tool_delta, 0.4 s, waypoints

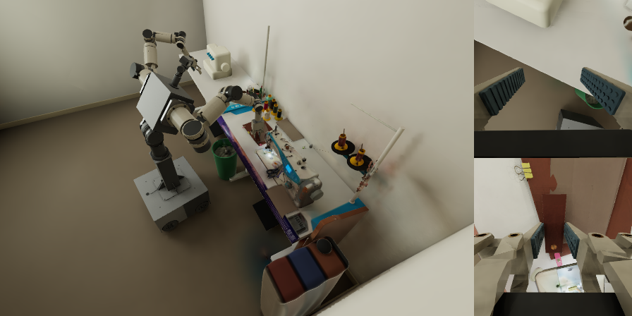R 152 1205 1246, 4 98 20, 97 -9 23, 29. L -349 1045 1889, 27 91 33, 77 0 -64, 76. Base. Head -46 47. Camera 1254, 0 76 65, 100 0 0

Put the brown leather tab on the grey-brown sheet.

R589522512500516503495 L500500500 B500500500 E500500
